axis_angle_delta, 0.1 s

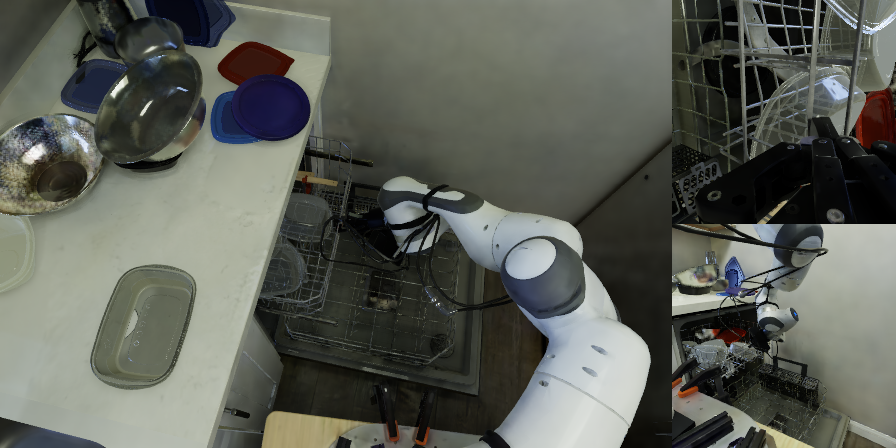R 618 240 -253, 5 78 -62, 3 62 79, 0. Camera 88 197 825, 45 5 -89, 11 -99 0

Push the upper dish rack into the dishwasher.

position: 1.3 5.2 -0.7; rotation: 0.69 0.13 -0.71 2.8
